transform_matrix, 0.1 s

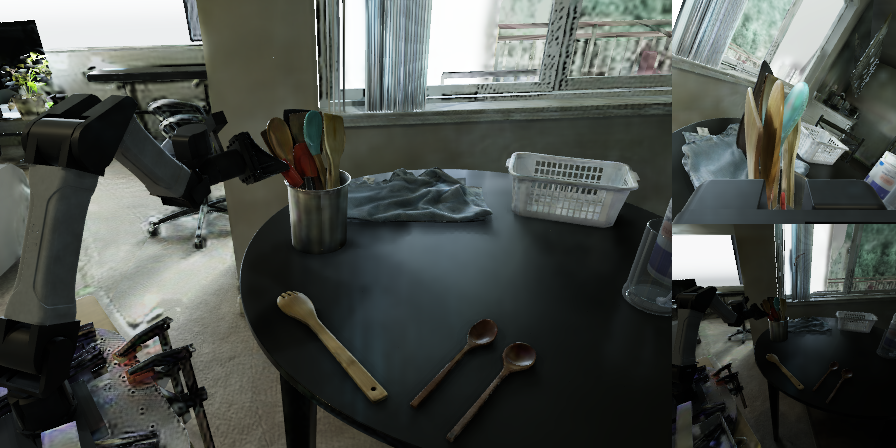R 537 197 184, 99 -7 9, -10 -87 48, 3. Camera 25 -575 518, 58 68 -46, 76 -65 -2
matrix: -0.044 -0.105 0.994 0.537 0.487 -0.871 -0.070 0.197 0.872 0.481 0.089 0.184; gripper: 0.003

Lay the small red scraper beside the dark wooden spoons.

matrix: -0.057 -0.111 0.992 0.520 0.481 -0.874 -0.070 0.214 0.875 0.473 0.103 0.227; gripper: 0.000
